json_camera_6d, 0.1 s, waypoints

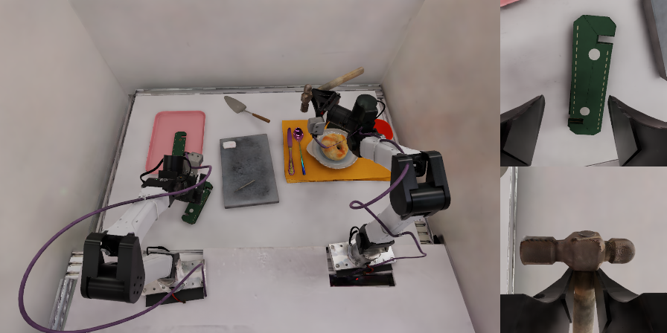R 207 -236 906, -80 -49 35, -2 -56 -83, 20. L -207 95 957, 15 1 99, 96 22 -15, 71. Camera 954, -2 -49 -87
{"right": {"position": [0.207, -0.236, 0.906], "rotation": [-0.602, 0.670, -0.435, -0.025, -0.560, -0.828], "gripper": 0.020}, "left": {"position": [-0.207, 0.095, 0.957], "rotation": [0.223, -0.974, -0.024, 0.963, 0.224, -0.148], "gripper": 0.071}}

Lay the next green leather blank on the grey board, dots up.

{"right": {"position": [0.207, -0.237, 0.906], "rotation": [-0.601, 0.672, -0.433, -0.028, -0.559, -0.829], "gripper": 0.001}, "left": {"position": [-0.197, 0.101, 0.958], "rotation": [0.251, -0.965, -0.072, 0.952, 0.259, -0.162], "gripper": 0.071}}
